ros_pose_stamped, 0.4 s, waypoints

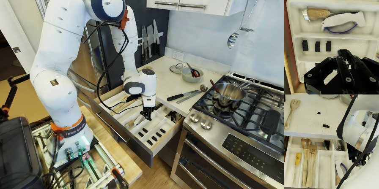R 406 -108 -53, 1 -1 -100, 100 1 1, 18. Camera -77 -525 638, 56 55 -62, 69 -72 -1
pose: {position: {x: 0.4062, y: -0.1083, z: -0.0534}, orientation: {x: 0.704, y: 0.710, z: 0.000, w: 0.005}}
gripper: {position: 0.0178}

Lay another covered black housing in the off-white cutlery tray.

pose: {position: {x: 0.4088, y: -0.1088, z: -0.1278}, orientation: {x: 0.712, y: 0.702, z: 0.000, w: 0.001}}
gripper: {position: 0.0000}
